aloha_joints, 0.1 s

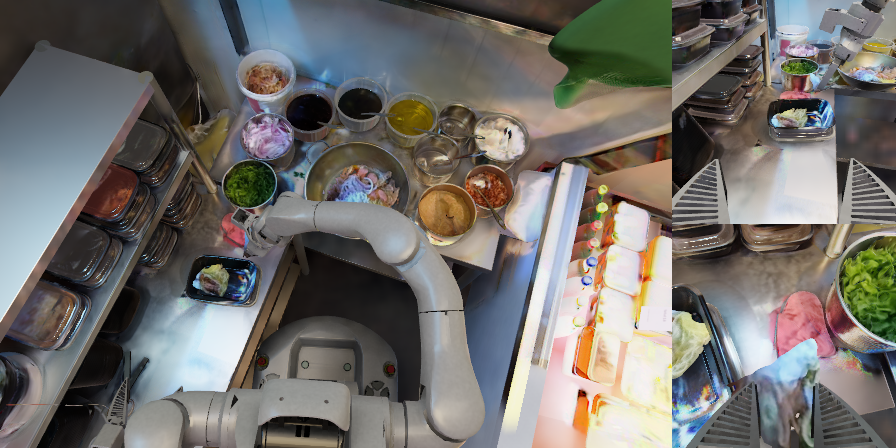R joints 46 5 -116 -77 123 -43 -20, 453 214 130, 17 30 -94, 88 -47 1, 53. L joints 170 -13 -36 -135 -40 -34 -44, 39 386 278, 82 -7 -57, -9 -100 0, 119. Camera 53 -45 1407, 34 2 -94, 5 -100 0
[2.970, -0.228, -0.631, -2.350, -0.702, -0.588, -0.775, 0.99, 0.806, 0.095, -2.030, -1.341, 2.147, -0.745, -0.351, 0.44]

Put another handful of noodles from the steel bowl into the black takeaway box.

[2.970, -0.228, -0.631, -2.350, -0.702, -0.588, -0.775, 0.99, 0.821, 0.138, -2.027, -1.372, 2.088, -0.764, -0.290, 0.43]
